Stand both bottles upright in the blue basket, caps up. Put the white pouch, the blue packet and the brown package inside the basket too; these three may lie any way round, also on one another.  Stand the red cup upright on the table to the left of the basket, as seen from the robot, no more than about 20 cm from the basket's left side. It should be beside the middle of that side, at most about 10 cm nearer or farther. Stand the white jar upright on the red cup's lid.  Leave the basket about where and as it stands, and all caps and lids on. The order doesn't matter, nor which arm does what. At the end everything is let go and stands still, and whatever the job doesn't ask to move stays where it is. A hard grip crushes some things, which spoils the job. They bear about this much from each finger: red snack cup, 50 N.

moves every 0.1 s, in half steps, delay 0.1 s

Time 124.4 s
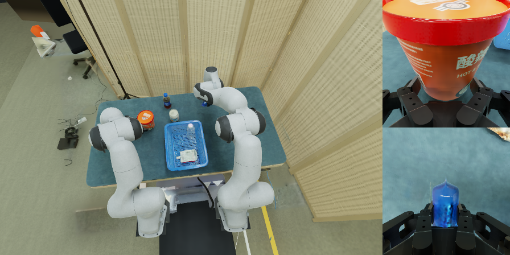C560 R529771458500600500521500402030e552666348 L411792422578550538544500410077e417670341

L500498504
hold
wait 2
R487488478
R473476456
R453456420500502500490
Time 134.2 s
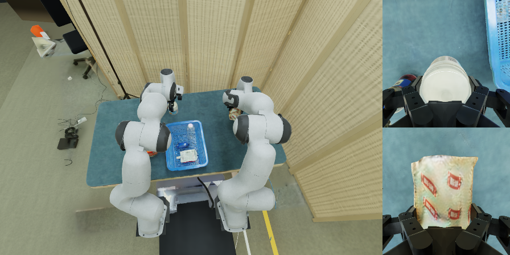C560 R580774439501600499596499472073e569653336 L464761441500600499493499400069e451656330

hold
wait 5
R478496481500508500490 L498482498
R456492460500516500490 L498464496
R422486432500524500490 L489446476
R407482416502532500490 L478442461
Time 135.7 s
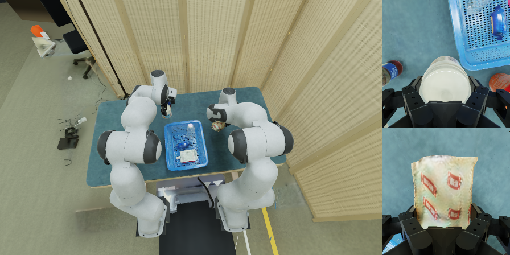C560 R545768408500600499574499433073e558639312 L452748420500600499493499400069e443642309

R402482410500536500490 L454502414
R402482412502536500490 L452498414
R402482412502534498490 L452498414
R402482412500534500490 L452500414
R402482412500536500490 L454500414
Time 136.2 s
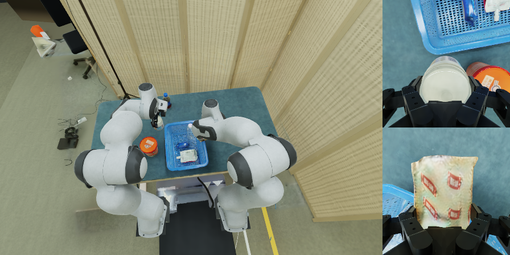C560 R521764387500600500551500414073e554635296 L440748399500600499493499400069e435635291

R402490412500536500490 L454500414
R402500410500536498490 L452500416
R411538419500532500490 L453506420
R420568432500530500490 L457514426
R451604458500520500490 L474522450
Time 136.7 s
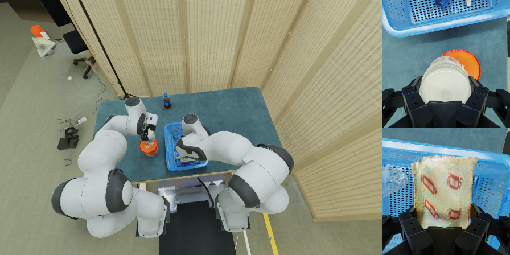C560 R494769362500600499518499402073e550635290 L427749375500600499493499400069e428634270

R468618480500510500490 L485528472
R490590501 L495528495
R497560506 L496524502
R499516508502500498514 L495510505500500500517
R496502502502500498512 L498500504500500500517
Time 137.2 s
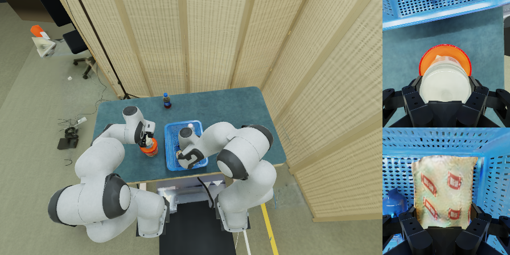C560 R491789359500600499514499401073e545639308 L426755371500600500493500400069e427635267

R496498500500500500512 L498496502500500500517
R500498502500500500506 L500498500500502500510
hold
hold
hold
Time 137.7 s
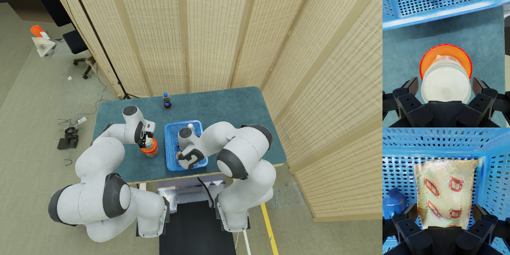C560 R490789359500600499514499401085e545638305 L425755371500600500493500400085e427635266

hold
R520484502 L498472500
R540470505 L498444500
R571444509 L502418514500504500500
R588432509 L507418527500510502500
R598424510 L518458571500522502475
R597426512 L526492600502534502475
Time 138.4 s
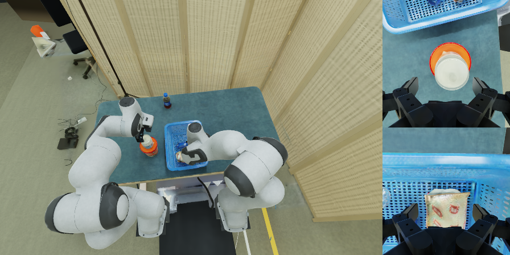C560 R506776362500600500514500401085e550635290 L426739376499600501486501401083e427636264

R595428511 L527524626502538504479
R597428512 L529522630502540504489
R597428512 L527516630502542502500
R599430512 L526516632502542502500
R595446511 L526520632504542502500
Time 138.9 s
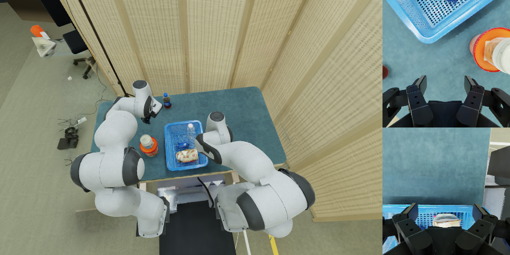C560 R534755366500600500513500401085e558636266 L434743411496600505447502415060e436637296

R587458513 L528520632503542504500
R557492509 L529518630503542504500
R532514506 L529518630502542502500
R508520501 L527518630502542502500
R504510502 L527518630502542504500
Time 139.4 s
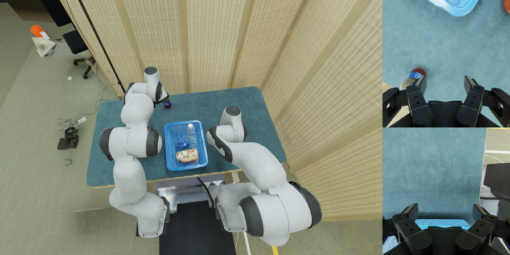C560 R547752367500600499514499401085e560637260 L442748445495599510417502444060e444651324

L529520626502540504500
L530518622502538502500
L519512593502528502500
L512508566500520502500
L509502527500510500500
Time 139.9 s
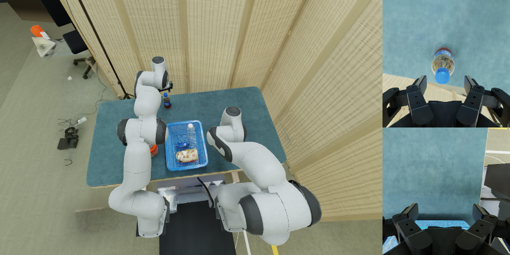C560 R547752368500600499514499401085e560637261 L448753470496599513405500470060e445669342

L503500510
hold
hold
L504502500
hold
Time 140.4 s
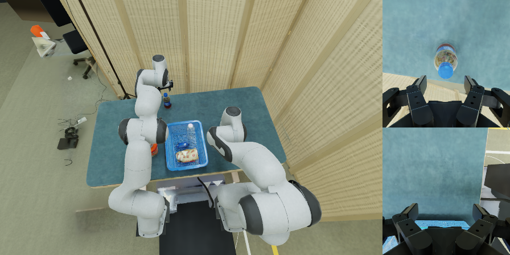C560 R547752368500600499514499401085e560637261 L448752472496599513404500472060e445673345

hold
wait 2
L498524500
L496550500
L498562502500500500490
L500552502500500500490
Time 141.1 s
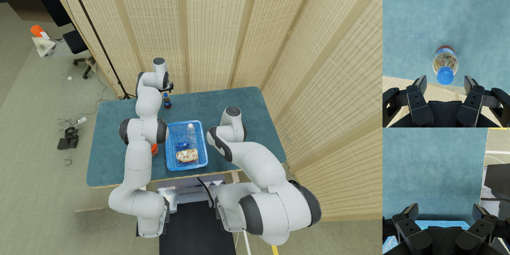C560 R547752368500600499514500401085e560637261 L448761472496599513404500472057e445674346

L500520502500500500460
L500502500500500500460
L500494500500500500460
L500496500500500500464
L499472494500500500472
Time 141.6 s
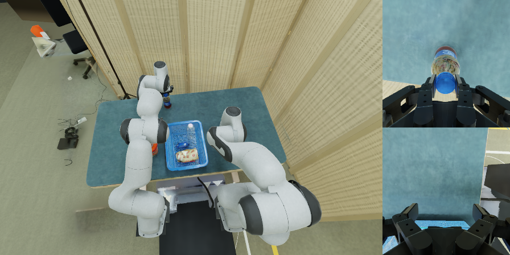C560 R547752368500600499514500401085e560637261 L448764472496599513404500472028e445674345

L499444490500500500472
L498398480500500500472
L499376476
L499396478
L500424484
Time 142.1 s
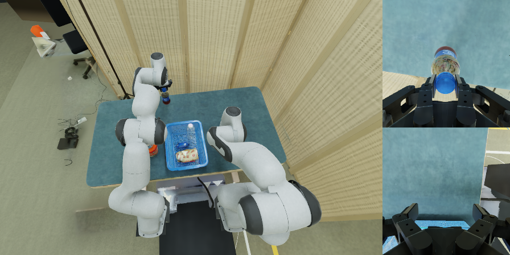C560 R547752368500600499514500401085e560637261 L448743468496599514404500472028e444667341

L500470496
L500492500
hold
hold
L500494504
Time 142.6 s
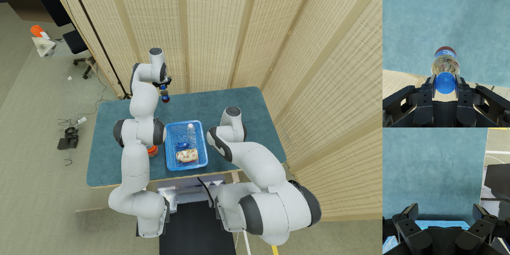C560 R547752368500600499514500401085e560637261 L448737467496599513404500472028e444664339

L500494502
hold
hold
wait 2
L509496475
L518494450
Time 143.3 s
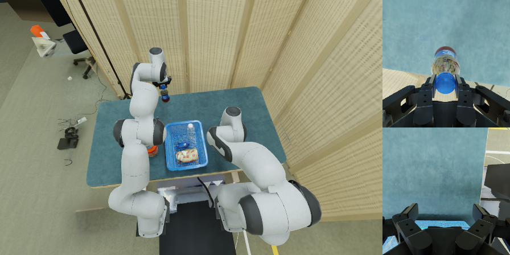C560 R547752368500600499514500401085e560637261 L448736467496599513404500472028e444663337

L533490407
L540488386
L543490374
L543488376
L541490378
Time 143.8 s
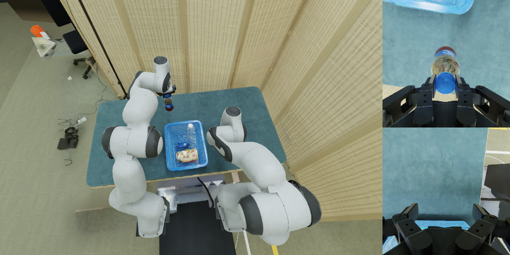C560 R547752368500600499514500401085e560637261 L458733441496599513404500472028e444646317

L541490378
L541488378
L541488378
L538492388
L534496399
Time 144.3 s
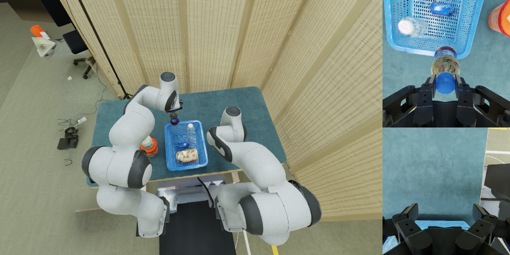C560 R547752368500600499514500401085e560637261 L470729406496599513404499472028e440635291

L521526440
L510554469
L500600496
L500624502
L500616504
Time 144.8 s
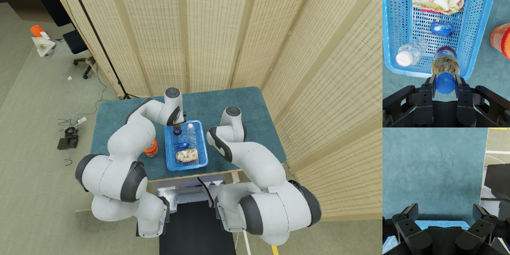C560 R547752368500600499514500401085e560637261 L473747397496599513404499472028e439635286

L500594504
L500552504
L500534502
L498512502500500500527
L498504500500500500527
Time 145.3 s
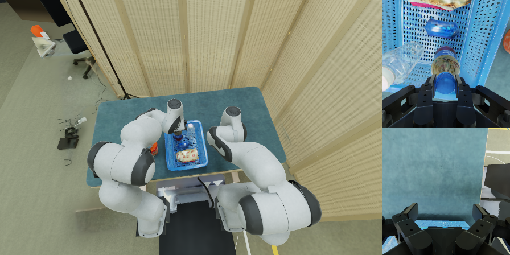C560 R547752368500600499514500401085e560637261 L473762397496599513404500472028e443637296

L498498500500500500527
L498500498500500500518
L498504498498500500509
hold
hold
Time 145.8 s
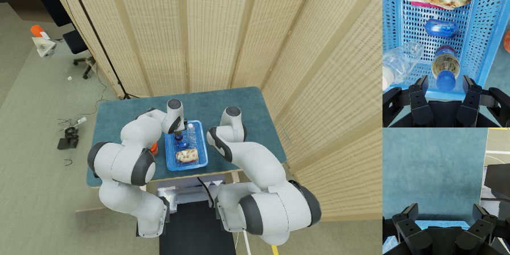C560 R547752368500600499514500401085e560637261 L473762397496599513404499472055e442637296

hold
L500480500500500500530
L500460500500500500530
L500428498500500500526
L500416496500500500517
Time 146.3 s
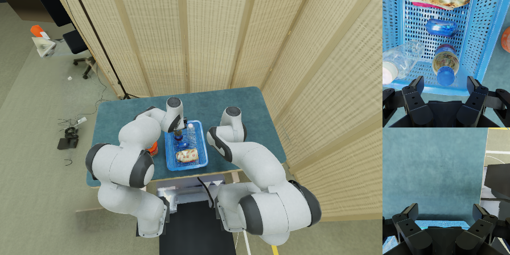C560 R547752368500600499514500401085e560637261 L473754398496599514404500472078e441636293

L500430496498500500507
L500452496
L502482500
L500496500
hold
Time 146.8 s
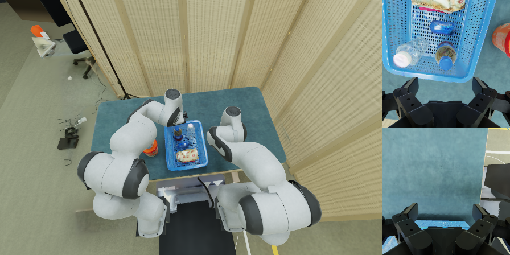C560 R547752368500600499514500401085e560637261 L473743398496599513404500472085e439635286

hold
hold
hold
hold
hold
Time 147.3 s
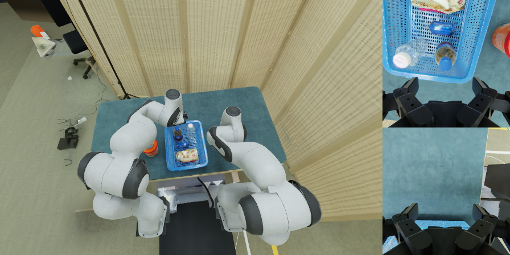C560 R547752368500600499514500401085e560637261 L473743397496599513404500472085e439635286

hold
hold
hold
hold
hold
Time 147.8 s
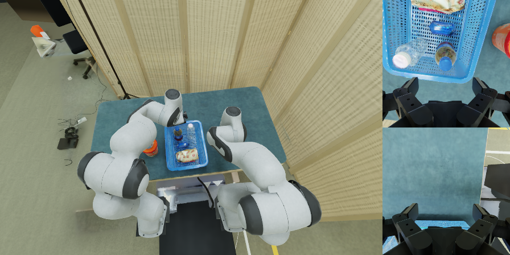C560 R547752368500600499514500401085e560637261 L473743397496599513404500472085e439635286

hold
hold
hold
hold
hold
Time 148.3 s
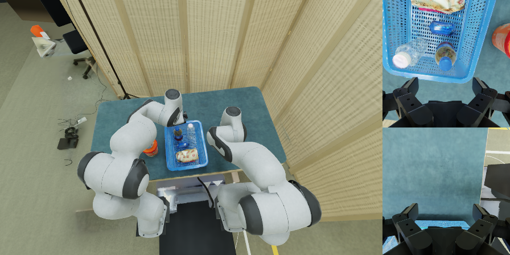C560 R547752368500600499514500401085e560637261 L473743397496599513404500472085e439635286

done
